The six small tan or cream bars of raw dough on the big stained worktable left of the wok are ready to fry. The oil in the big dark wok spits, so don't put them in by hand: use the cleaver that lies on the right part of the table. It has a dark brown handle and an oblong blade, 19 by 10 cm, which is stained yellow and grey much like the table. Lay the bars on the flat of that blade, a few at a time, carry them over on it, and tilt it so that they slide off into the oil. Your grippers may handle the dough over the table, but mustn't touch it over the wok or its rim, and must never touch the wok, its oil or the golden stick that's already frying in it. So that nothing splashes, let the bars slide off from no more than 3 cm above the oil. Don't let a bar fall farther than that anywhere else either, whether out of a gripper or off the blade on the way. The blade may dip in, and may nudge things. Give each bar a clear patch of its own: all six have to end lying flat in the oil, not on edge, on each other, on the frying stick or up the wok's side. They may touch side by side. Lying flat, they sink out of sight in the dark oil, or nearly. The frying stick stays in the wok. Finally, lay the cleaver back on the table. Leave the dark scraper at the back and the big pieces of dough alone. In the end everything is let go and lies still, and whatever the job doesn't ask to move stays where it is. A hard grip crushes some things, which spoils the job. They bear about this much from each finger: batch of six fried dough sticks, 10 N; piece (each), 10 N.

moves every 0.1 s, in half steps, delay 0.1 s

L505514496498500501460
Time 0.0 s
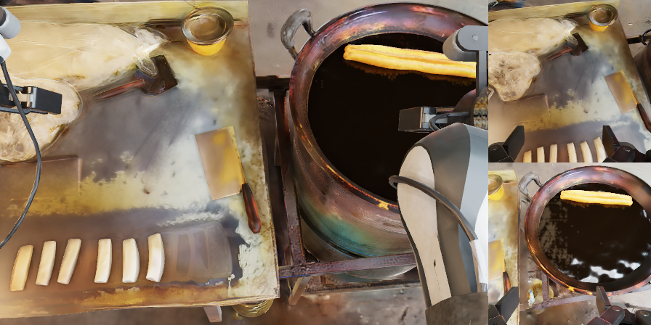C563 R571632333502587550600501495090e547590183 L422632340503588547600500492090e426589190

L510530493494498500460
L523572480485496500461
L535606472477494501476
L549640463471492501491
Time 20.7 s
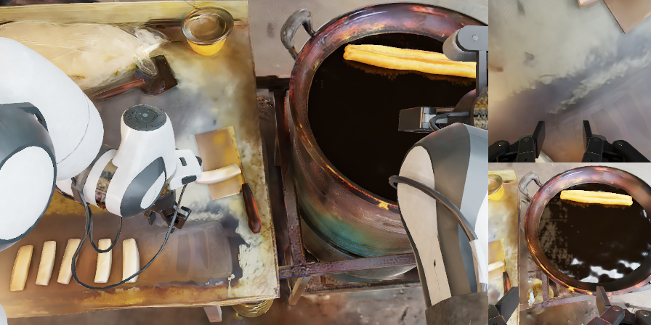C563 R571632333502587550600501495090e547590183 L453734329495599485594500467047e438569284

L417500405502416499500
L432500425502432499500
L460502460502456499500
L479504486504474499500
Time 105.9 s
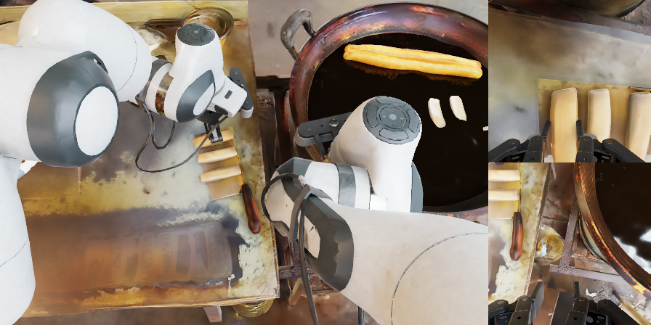C563 R540695333495598517596500527038e545564225 L481737390503600499529498404031e442591313

L494512508502506508500
L494506508502504508500
L494502508502504508500
L494500508502504508500
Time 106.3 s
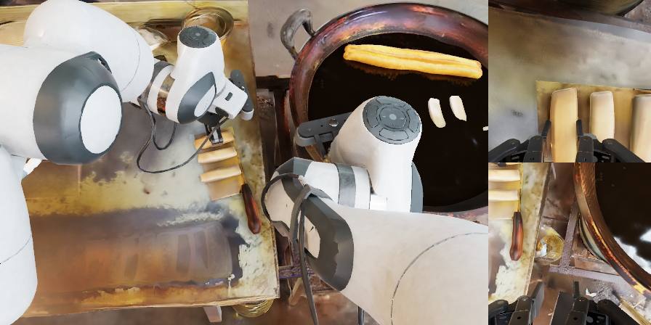C563 R540695333495598517596500527038e545564225 L481739391503600499528498404031e442592314

L494500506502504508500
L494500506502504508500
L494500506502504508500
L494500506502502506500
L495500504
L495502504
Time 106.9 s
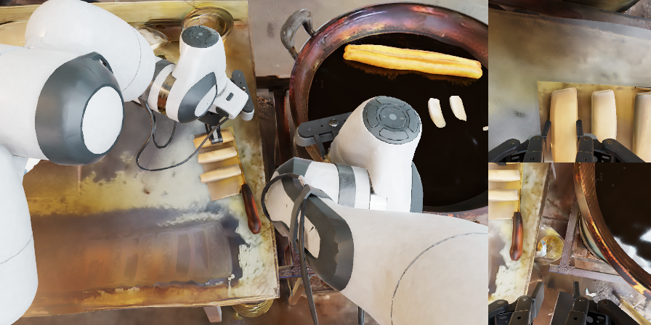C563 R540695333495598517596500527038e545564225 L481739391501600499526499403031e443593314

hold
hold
hold
hold
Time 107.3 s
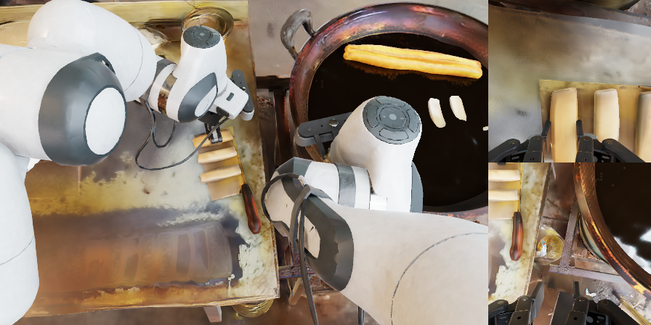C563 R540695333495598517596500527038e545564225 L480739392500600500526500404031e443593314

hold
L500498500500500500507
L500498500500500500507
L500498500500500500507
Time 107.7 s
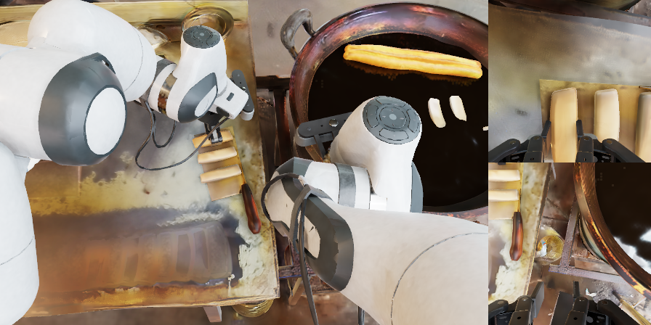C563 R540695333495598517596500527038e545564225 L480739392500600500527500404034e443593314

L499500498
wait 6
L501490497
L501480497
R486508509 L492450488
R474518517 L484422478
R440542542 L461406443
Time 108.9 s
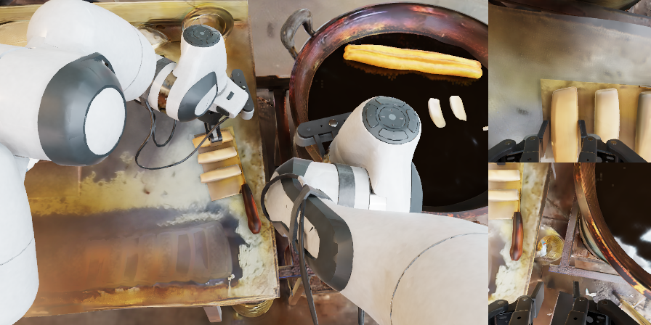C563 R540695333495598517596500527038e545564226 L480738392500600500527500404038e443591313

R408566567 L439402406
R375594590 L413408366
R354618607494498506500 L397414342
R342636617490500509500 L392418331
